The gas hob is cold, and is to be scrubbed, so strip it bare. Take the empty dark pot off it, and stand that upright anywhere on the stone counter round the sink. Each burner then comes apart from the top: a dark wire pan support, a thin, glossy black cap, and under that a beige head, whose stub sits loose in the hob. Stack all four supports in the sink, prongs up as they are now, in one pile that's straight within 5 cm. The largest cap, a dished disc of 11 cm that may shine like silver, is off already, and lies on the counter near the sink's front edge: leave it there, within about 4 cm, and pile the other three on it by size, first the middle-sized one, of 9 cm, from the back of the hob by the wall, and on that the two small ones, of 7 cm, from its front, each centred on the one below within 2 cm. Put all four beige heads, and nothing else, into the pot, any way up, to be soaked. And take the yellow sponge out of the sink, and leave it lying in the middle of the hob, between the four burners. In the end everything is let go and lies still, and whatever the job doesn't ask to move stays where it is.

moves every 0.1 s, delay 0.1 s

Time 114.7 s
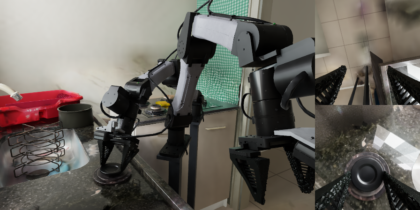C514 R470583388477581446408500540068 L554557322510595469404500471093

R500500500500500500517
R500500500500500500511
hold
hold
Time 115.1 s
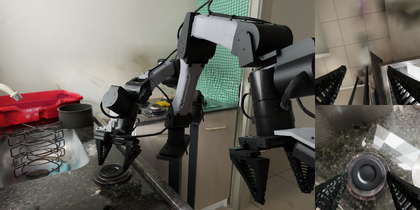C514 R470583388477581446408500540084 L554557322510595469404500471093

hold
R496484494497500502500
R492467488493500505500
R492455497494500504500
R495452509497500502500
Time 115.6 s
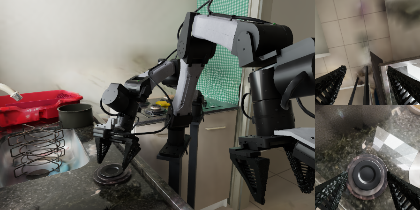C514 R470580387476580445408500540084 L554557322510595469404500471093

R498453538500506500500
R497443559497512502500
R496445576495518503500
R491456585496522503500
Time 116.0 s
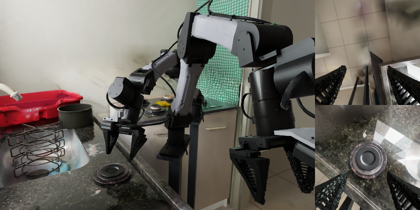C514 R475576400477584450410501543084 L554557322510595469404500471093

R491474590498524501500
R494485590499524501500
R495487589499525501500
R495483587498525502500
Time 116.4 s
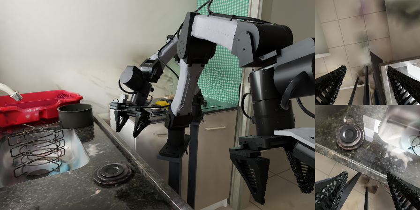C514 R476571433467585459424501564084 L554557322510595469404500471093

R494480585497525503500
R494481585497524504500
R495484585497524504500
R495486585497524504500
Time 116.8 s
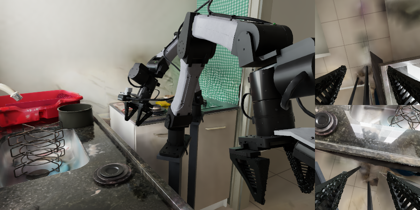C514 R477569457459585467439501579084 L554557322510595469404500471093

R497487585498523503500
R497488585498523503500
R500489586499522503500
R502492586499521502500
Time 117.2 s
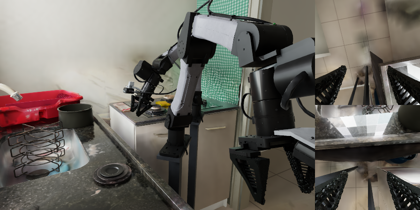C514 R477567489450584480465502594084 L554557322510595469404500471093

R504493584500520502500
R505494582500518502500
R507495580500517501500
R508496580500516501500
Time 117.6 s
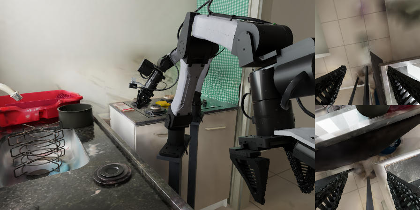C514 R479567516447584493489501599084 L554557322510595469404500471093

R512497578500515501500
R515499577501515501500
R522501574501517501500
R528503571501518501500
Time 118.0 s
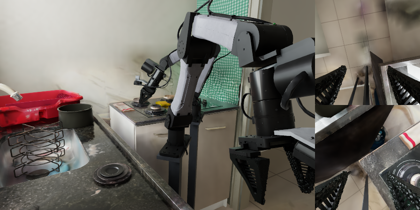C514 R482567544448585507516501599084 L554557322510595469404500471093

R537507567501517501500
R543509563501516502500
R551512554502515502500
R556513546503514502500
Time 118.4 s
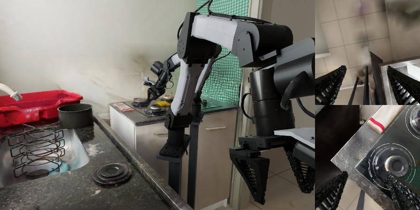C514 R497572568454587520542502591084 L554557322510595469404500471093

R549518532503510502500
R540522522503507503500
R516523514502501503500
R497522510501498502500
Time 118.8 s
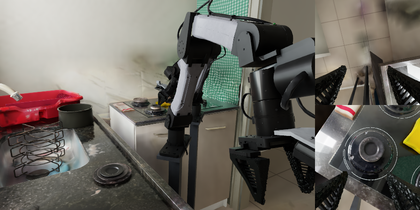C514 R514581580458586530558500582084 L554557322510595469404500471093

R485514510500497501500
R483507509
R486499508
R490492510503500503500
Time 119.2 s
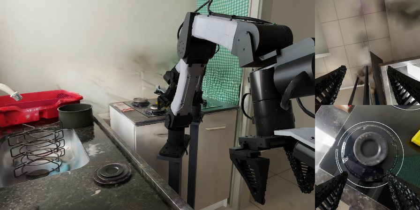C514 R510587581458587525555502583084 L554557322510595469404500471093

R493489511504500503500
R494490510504500503500
R494490509504500503500
R494490509503500502500
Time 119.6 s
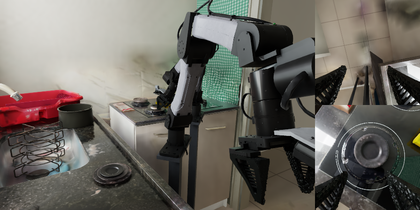C514 R510586582458587527555501583084 L554557322510595469404500471093

R495492507503500502500
R497494505
R499498501
hold
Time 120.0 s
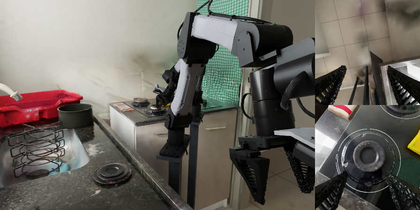C514 R509585584456585528555501583084 L554557322510595469404500471093

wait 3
R494499505
R489499510
R485500512
R486503511
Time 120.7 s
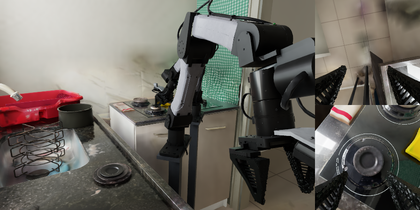C514 R506583586455584530555500584084 L554557322510595469404500471093

R489505508
R491505508
R494505506
R495505505
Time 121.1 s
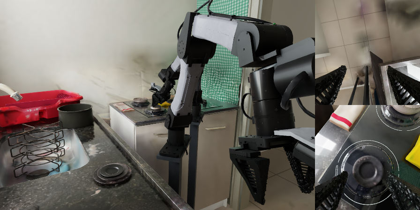C514 R501583589455584530555500584084 L554557322510595469404500471093

R497505503
R499505502
R500505501
R500505500
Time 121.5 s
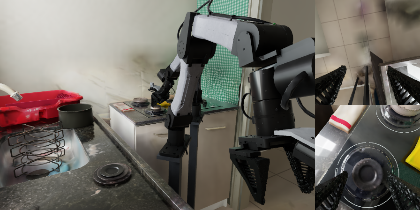C514 R500583590455584530555500583084 L554557322510595469404500471093

R500505500
R501506500
R501504500
R500502500
R500501501
